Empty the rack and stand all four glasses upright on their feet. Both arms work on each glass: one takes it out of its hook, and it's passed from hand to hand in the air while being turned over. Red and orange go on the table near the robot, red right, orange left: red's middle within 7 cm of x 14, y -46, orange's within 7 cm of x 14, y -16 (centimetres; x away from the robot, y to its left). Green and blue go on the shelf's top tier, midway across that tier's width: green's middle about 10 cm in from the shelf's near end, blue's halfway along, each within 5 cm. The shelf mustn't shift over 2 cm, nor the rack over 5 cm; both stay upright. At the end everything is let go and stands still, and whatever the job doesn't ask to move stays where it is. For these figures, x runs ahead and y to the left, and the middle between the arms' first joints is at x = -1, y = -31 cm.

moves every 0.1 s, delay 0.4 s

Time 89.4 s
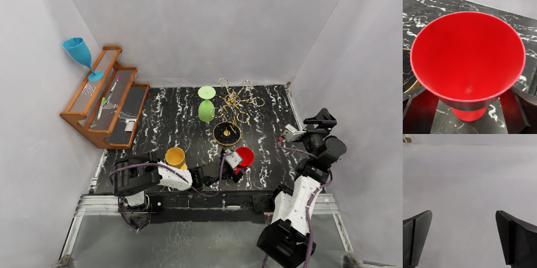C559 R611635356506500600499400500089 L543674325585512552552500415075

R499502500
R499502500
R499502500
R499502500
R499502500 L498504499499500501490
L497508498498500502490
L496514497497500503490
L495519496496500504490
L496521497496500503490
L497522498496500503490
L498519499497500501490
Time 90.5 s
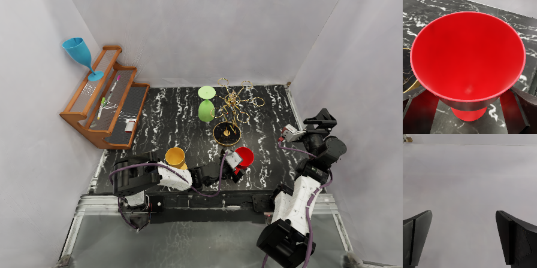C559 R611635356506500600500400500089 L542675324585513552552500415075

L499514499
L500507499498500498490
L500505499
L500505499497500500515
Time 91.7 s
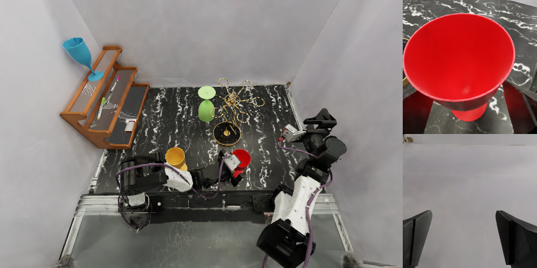C559 R611635356506500600500400500089 L541682324584516551552499415088

L498501500
L497500499
L493498496
L491494494500500501500
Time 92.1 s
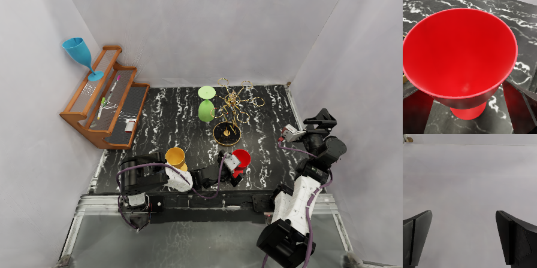C559 R611635356506500600500400500089 L541683324584516551552498415088

L488486492499500502500
L486476489498500502500
L485467489497500504500
L484467490496499507500
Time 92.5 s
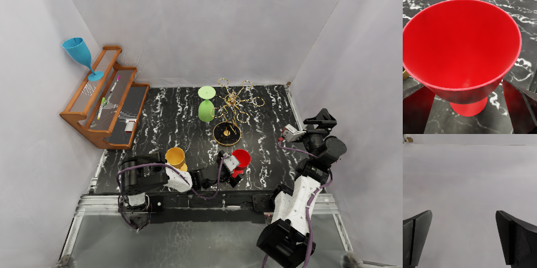C559 R611635356506500600500400500089 L539685323584519551552499415088

L485472493494499512500
L488475495493499514500
L493481497495499511500
L494489498497499508500
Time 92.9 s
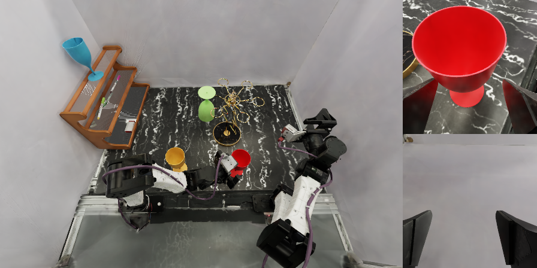C559 R611635356506500600500400500089 L536677320584521549551498414088

L494498498498499506500
L497497499499500504500
L500490500
L502487500
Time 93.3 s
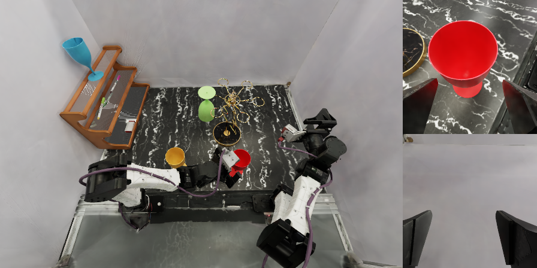C559 R611635356506500600500400500089 L533671319582531549552498415088

L503485500
L504485500501500497500
L503489500501500497500
L501495500
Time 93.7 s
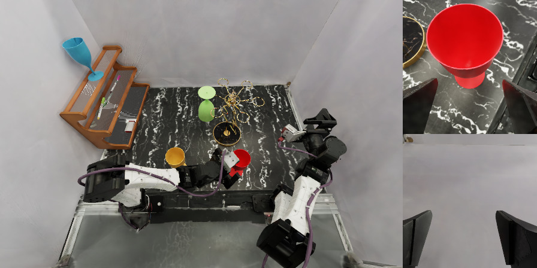C559 R611635356506500600500400500089 L532675318579537549552500415088

hold
hold
hold
L495494502500501498500
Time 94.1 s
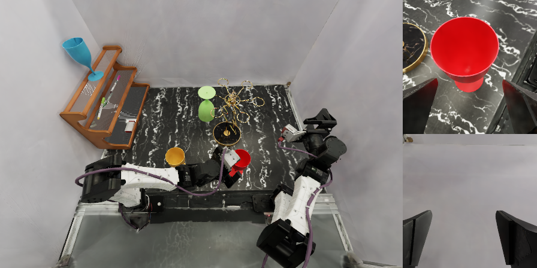C559 R611635356506500600500400500089 L533671318580534549552499415088

L491486504500503495500
L483477511501505491500
L475475518501508489500
L471482528502508489500
L473486531503510489500
L480491524503511490500
L481496524504512491500
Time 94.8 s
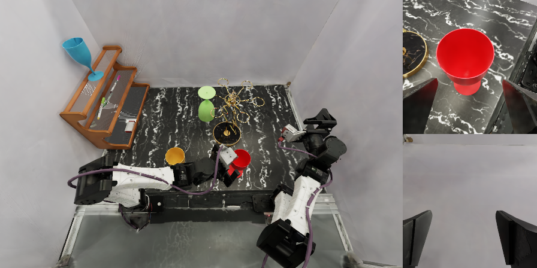C559 R611635356506500600500400500089 L528661322585525547550493414088

L481497524504512491500
L479497527505511491500
L477498528506511492500
L477501526506512493500
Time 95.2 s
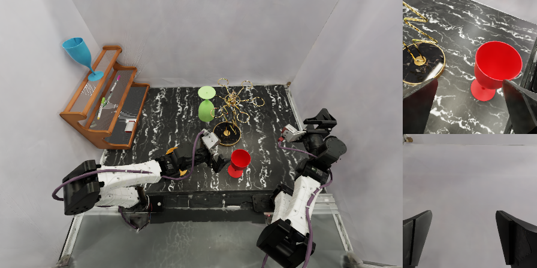C559 R611635356506500600500400500089 L521657332588516545546489412088

L476506526505511495500
L475510525504511497500
L473510524504511497500
L473510523503511497500
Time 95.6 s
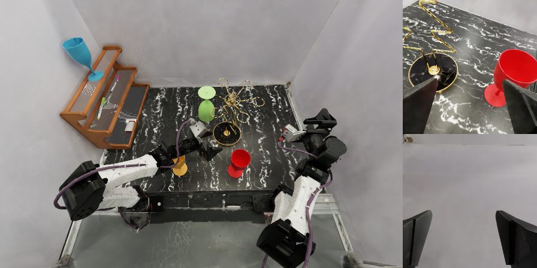C559 R611635356506500600500400500089 L512653345591504541541488410088

L472511524503511497500
L473510525503511497500
L474507526504511497500
L475507528505510497500
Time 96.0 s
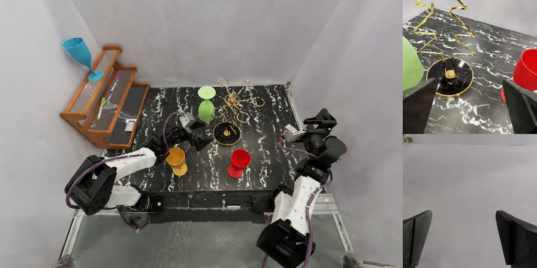C559 R611635356506500600500400500089 L503655355593500538538490408088

L476509528506510497500
L477513527506510498500
L482518527505509498500
L486519525506509499500
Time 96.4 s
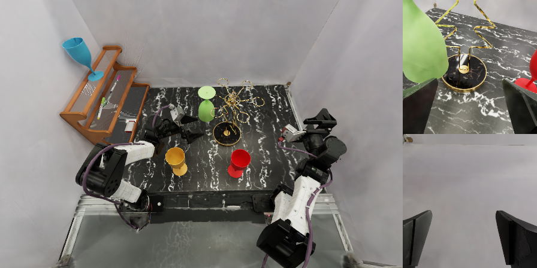C559 R611635356506500600500400500089 L494658366595497532532491406088

L490519521505508499500
L492516515504506500500
L495515512503504500500
L499514510502503500500
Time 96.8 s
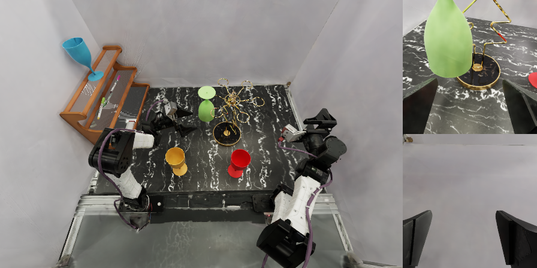C559 R611635356506500600500400500089 L489662375596493527526495404088

L500516511
L500517510
L501517509498501501500
L501516508
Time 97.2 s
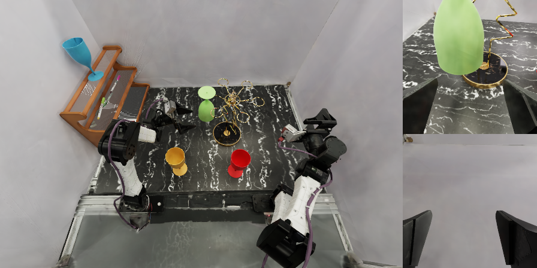C559 R611635356506500600500400500089 L488665379597491521521500402088

L502517508
L501518508498501501500
L500517506
L500515504
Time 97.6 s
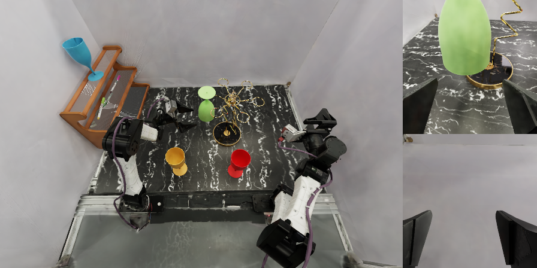C559 R611635356506500600500400500089 L489666382597491520521502402088

L499513501
L499512501
L499512501
L499512501
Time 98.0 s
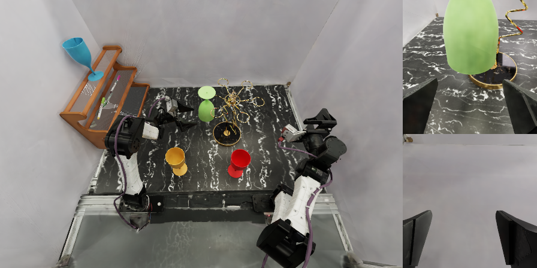C559 R611635356506500600500400500089 L489668384597491520521502402088

L499511501
L499508501
L499503500
hold
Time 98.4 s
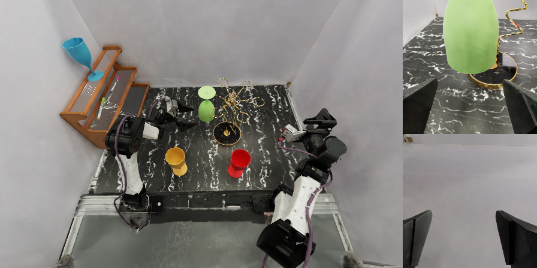C559 R611635356506500600500400500089 L489669384598491520520501402088

hold
hold
L505498501
L510497502
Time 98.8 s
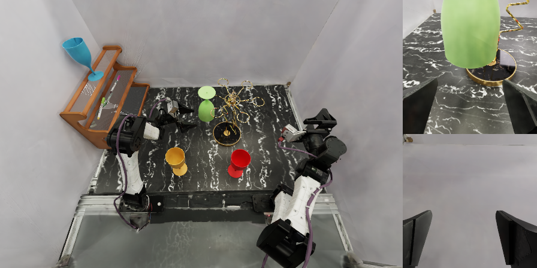C559 R611635356506500600500400500089 L490671384598492519519500402088

L520495504
L528494506
L523496506
L521497508498497500500
L516499509497496500500
L513500509497496500500
